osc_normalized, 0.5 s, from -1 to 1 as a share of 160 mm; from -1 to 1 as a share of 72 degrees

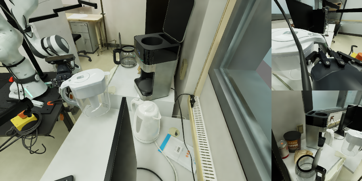R 292 -162 152, 21 -93 -31, -98 -22 -2, 26. Camera 669 -717 645, 1 75 -66, 100 -1 0

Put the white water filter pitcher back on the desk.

[-0.001, 0.004, -0.307, -0.001, 0.003, -0.002, 1.00]
